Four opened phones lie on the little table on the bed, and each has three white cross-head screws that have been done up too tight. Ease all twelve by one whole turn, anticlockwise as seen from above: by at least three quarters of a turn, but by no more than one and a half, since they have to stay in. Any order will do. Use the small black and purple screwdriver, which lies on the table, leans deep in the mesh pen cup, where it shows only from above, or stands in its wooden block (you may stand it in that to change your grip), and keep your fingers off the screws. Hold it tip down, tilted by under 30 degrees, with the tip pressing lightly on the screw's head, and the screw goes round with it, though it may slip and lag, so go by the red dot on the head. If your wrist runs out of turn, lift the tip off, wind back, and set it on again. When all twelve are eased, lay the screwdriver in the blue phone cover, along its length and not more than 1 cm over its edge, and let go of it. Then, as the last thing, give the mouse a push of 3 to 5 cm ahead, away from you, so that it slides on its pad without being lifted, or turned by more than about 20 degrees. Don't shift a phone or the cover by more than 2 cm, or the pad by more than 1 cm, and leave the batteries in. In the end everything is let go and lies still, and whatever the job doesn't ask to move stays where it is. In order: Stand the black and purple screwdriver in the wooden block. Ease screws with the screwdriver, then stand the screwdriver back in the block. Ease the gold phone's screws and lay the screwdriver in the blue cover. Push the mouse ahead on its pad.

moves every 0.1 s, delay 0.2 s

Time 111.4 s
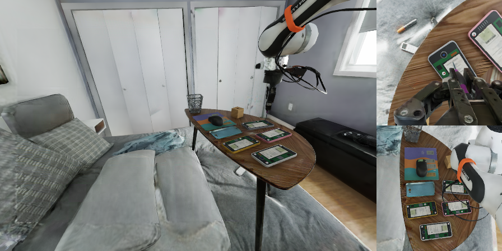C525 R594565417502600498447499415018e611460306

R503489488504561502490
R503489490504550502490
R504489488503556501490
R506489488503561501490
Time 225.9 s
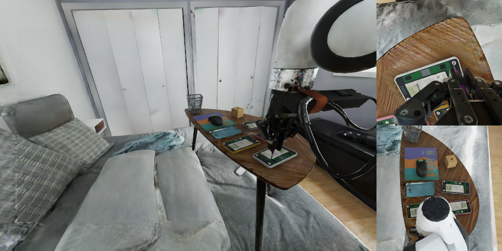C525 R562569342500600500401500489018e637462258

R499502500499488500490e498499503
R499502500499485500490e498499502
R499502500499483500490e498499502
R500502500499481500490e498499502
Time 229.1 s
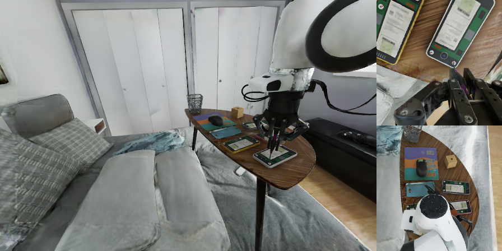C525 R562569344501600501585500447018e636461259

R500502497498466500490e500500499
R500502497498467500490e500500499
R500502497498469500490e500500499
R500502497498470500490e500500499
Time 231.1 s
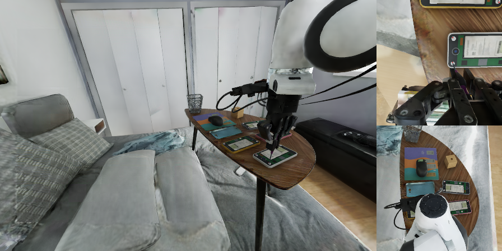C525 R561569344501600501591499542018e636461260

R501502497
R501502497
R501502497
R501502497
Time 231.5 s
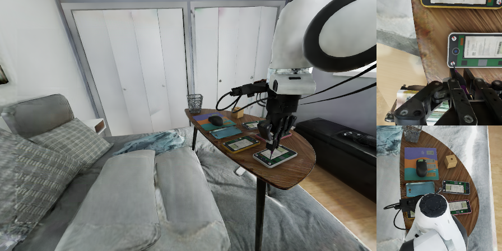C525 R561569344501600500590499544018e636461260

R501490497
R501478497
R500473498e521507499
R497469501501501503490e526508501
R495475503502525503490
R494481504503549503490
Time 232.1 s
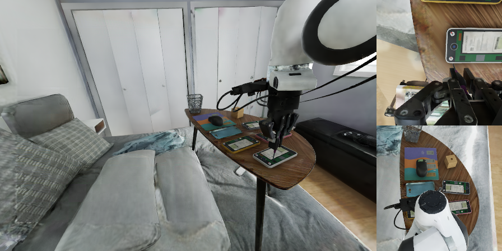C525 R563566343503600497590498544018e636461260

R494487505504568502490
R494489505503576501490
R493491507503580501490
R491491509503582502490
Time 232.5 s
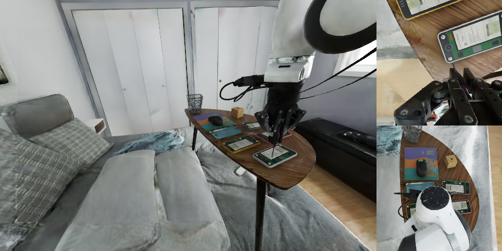C525 R562564344502600498600498491018e635461259

R490492510503583502490
R490493511503584502490
R489494512504584501490
R489494513504584501490
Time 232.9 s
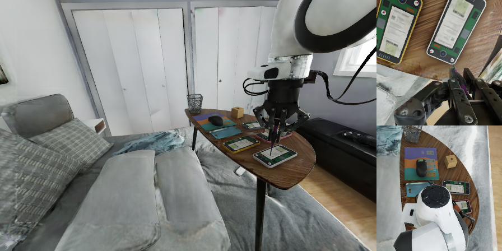C525 R562563345502600497561497421018e628461254

R489494513504583501490
R489494514504583501490
R490495514504583501490
R490495514504584501490
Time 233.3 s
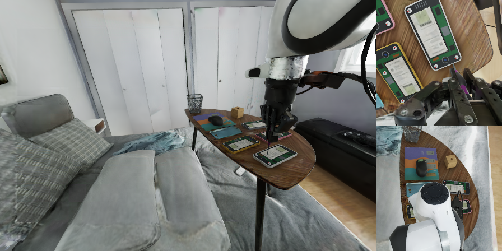C525 R561564347502600497483497402018e619461251

R490495514504584501490
R491495514505584501490
R492494513505584500490
R493494513505584500490
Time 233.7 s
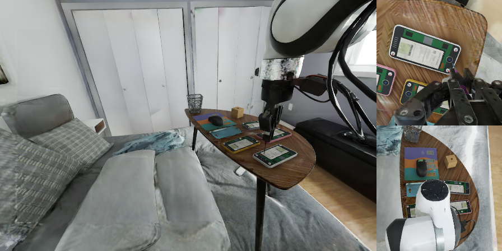C525 R559565349501600496415499447018e610462249

R494493512505584499490
R495493511504584499490
R497493510504584499490
R497493510503584499490
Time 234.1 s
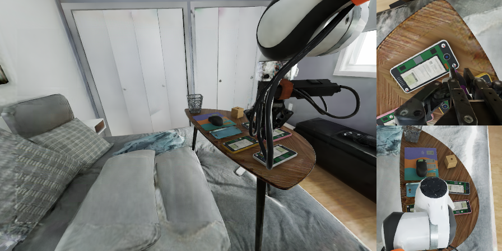C525 R557566352500600497404500527018e601464247

R498493510503584498490
R498494509503584498490
R499494507504560498490
R500493505504536498490
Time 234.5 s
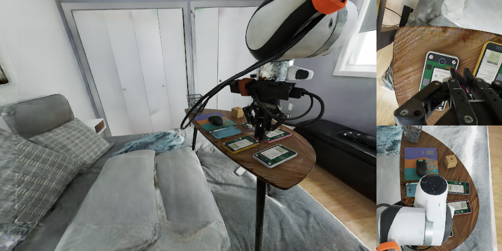C525 R556566354498600496455502589018e592468245

R501493504504518498490
R500493503504510499490
R499493503503507500490
R499494503503505500490
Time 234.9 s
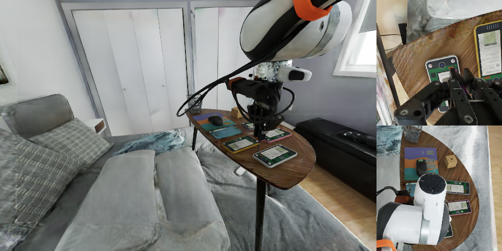C525 R556566355499600498480502598018e587471243

R500495502503504499490
R501496502502502499490
R501498501
hold
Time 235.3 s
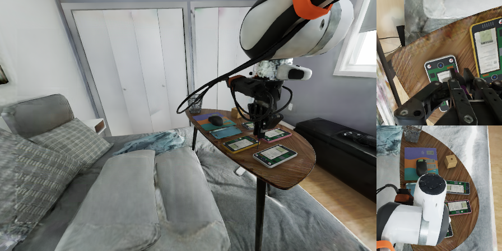C525 R556565355499600500485500599018e586472242

hold
hold
hold
hold
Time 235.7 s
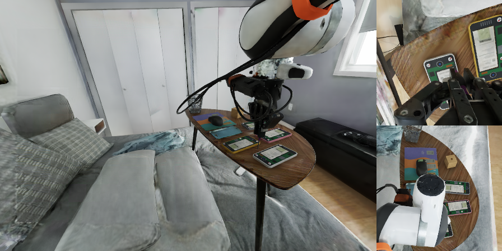C525 R556564355500600501486499599018e586473240

hold
R499500499e504497502
R498497499500502501490e509495501
R498493498501505502490e518491502
R498488498501508502490e529486503
R498485497501511503490e541481505
R500485498501514503490e550477510
R500488499501516503490e556475516
R500493501501518503490e560474523
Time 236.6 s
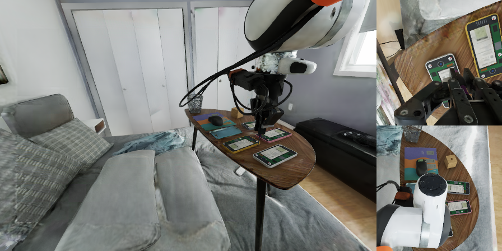C525 R556559354498600502496498600018e593470241

R500500502500519502490e560475529
R500507504500520502490e558476536
R499514505499521501490e554479541
R498520505499521501490e548481545
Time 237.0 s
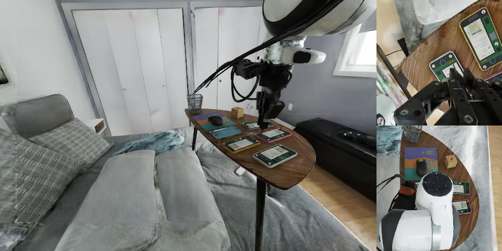C525 R556555354496600502516498599018e608465245

R497524505498520500490e541484547
R496527504499518499490e534487547
R495528504499517498490e527490545
R494528503500515498490e521492541
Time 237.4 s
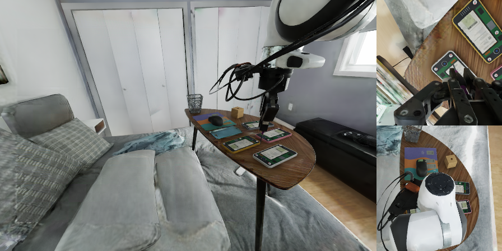C525 R557559354496600500537501593018e620460256

R494526503500512498490e515494536
R494522503501509498490e510496529
R494517503502506499490e507497521
R494512503502503499490e504498514
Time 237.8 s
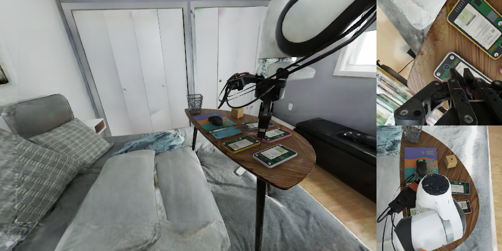C525 R557566355499600498550502587018e625458265

R495508503
R496506503
R496505503503499501490
R495504503503499501490
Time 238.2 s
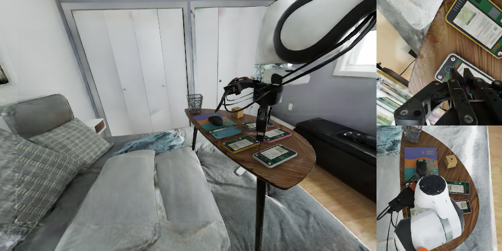C525 R557567354500600498553502585018e626458268

R496504502
R498504501
R499503500
hold
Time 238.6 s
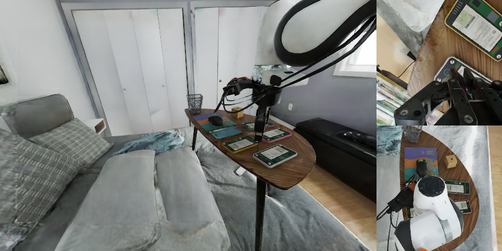C525 R556568355499600500552500585018e627457269

hold
hold
hold
R501500500e499500500
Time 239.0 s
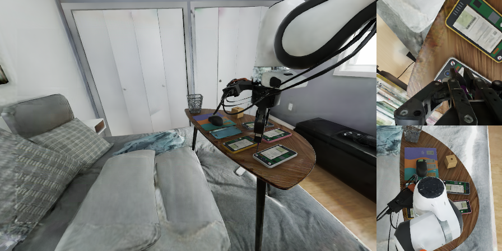C525 R556569355499600500552500585018e627457269

R501503499499500499490e498500502
R502505499e497499503
R502504499e497499503
R501503499
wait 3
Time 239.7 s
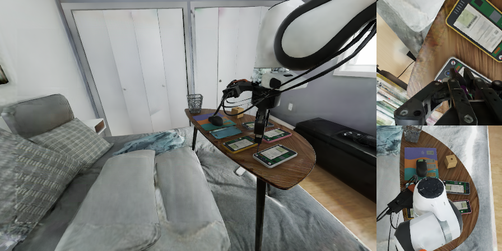C525 R556569355500600500552500585018e626457270

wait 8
Re498500502
R501502500499499499490e498500502
R501502500499498499490e498500502
R501502500499496499490e498500502
R501502500499494499490e498500502
R501502500499491499490e498500502
R501502500499489499490e498500502
R501502500499487499490e498500502
R501502500499485499490e498500502
R501502500499484499490e498500502
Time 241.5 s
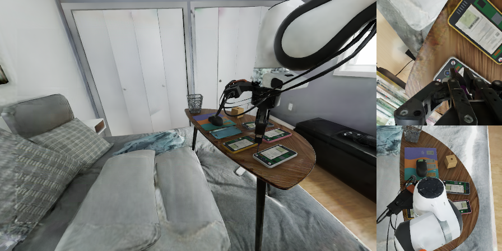C525 R556569355500600500546500589018e626457270

R501502500499482499490e498500502
R501502500499481499490e498500502
R501502500499480499490e498500502
R501502500499478499490e498500502
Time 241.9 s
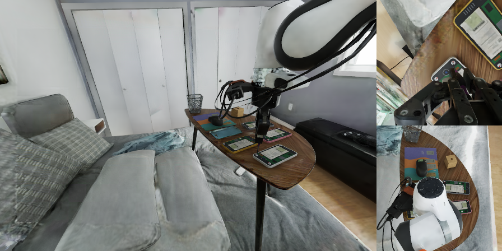C525 R556569355500600500532500595018e626457270

R501502500499477499490e498500502
R501502500499476499490e498500502
R501502500499475499490e498500502
R501502500499473499490e498500502
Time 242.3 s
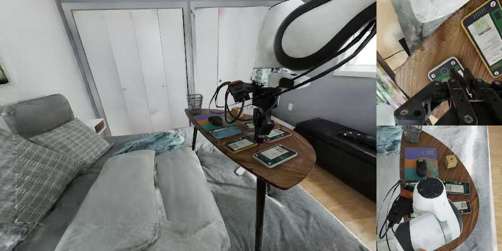C525 R556569355500600499512501599018e626457270

R501502500499472499490e498500502
R501502500499471499490e498500502
R501502500499470499490e498500502
R501502500499469500490e498500502
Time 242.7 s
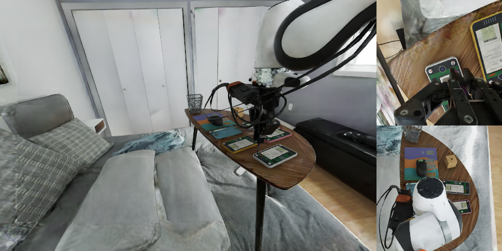C525 R556569355500600499487501599018e626457270

R501502500499469500490e498500502
R501502500499468500490e498500502
R501502500499467500490e498500502
R502502500499466500490e498500502
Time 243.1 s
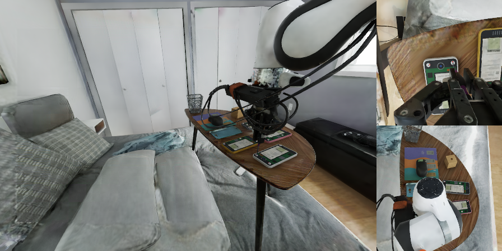C525 R556569354500600499459501591018e626457270

R502502500499465500490e498500502
R502502500499465500490e498500502
R502502500499464500490e498500502
R502502500499463500490e498500502
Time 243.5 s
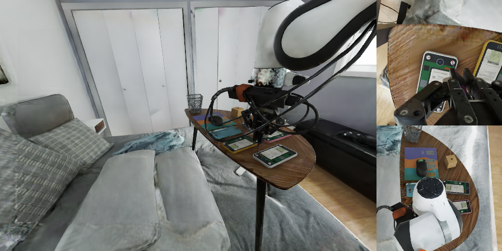C525 R556569354500600499432501573018e626457270

R502502500499463500490e498500502
R502502500499462500490e498500502
R502502500499462500490e498500502
R502502500499461500490e498500502
